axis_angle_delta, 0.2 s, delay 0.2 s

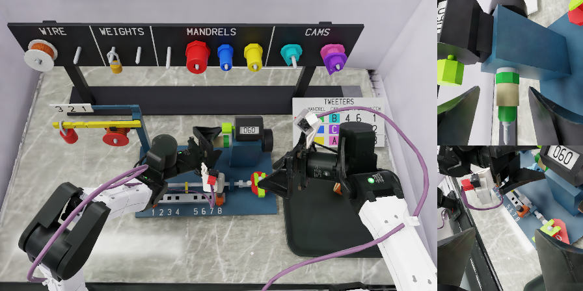R 278 -139 231, 33 86 -38, 72 -49 -49, 85. L 403 -28 136, 37 -91 -20, -48 -1 -88, 70. Camera -24 5 951, 46 -3 -89, -2 -100 3

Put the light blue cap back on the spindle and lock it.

right position: 4.2 -4.3 -4.1; rotation: -0.30 -0.91 0.29 40.3; gripper: 8.6
left position: -3.6 2.5 0.3; rotation: 0.16 0.93 0.32 10.7; gripper: 7.1
